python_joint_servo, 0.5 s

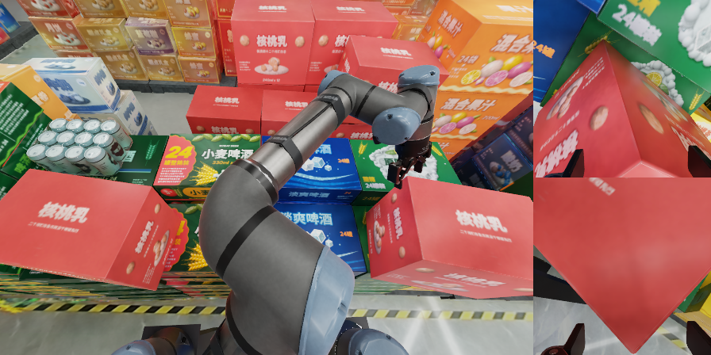R joints -161 -103 -89 -94 111 -105, 126 -740 1144, 26 36 -90, 52 -83 -18, 87. L joints -132 -135 -45 -90 63 -73, 423 -468 1147, -28 -35 -89, 53 -83 16, 87. Camera 90 -10 1671, 56 -4 -83, -4 -100 2
right.servo_j([-2.816, -1.790, -1.553, -1.646, 1.935, -1.828])
right.gripper.move(0.087)
left.servo_j([-2.300, -2.350, -0.780, -1.565, 1.106, -1.268])
left.gripper.move(0.087)

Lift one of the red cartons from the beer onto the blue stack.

right.servo_j([-2.802, -1.795, -1.647, -1.539, 1.942, -1.805])
left.servo_j([-2.316, -2.350, -0.865, -1.474, 1.106, -1.277])
